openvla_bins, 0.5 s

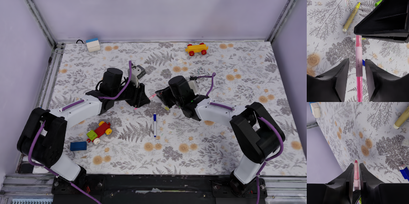R 25 -39 1022, -34 -32 88, 40 80 44, 10. L -32 -17 1003, 77 -11 63, 59 49 -64, 26. Camera 978, -3 -50 -87

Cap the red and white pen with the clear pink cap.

142 141 132 110 141 84 0 150 90 147 148 132 140 82
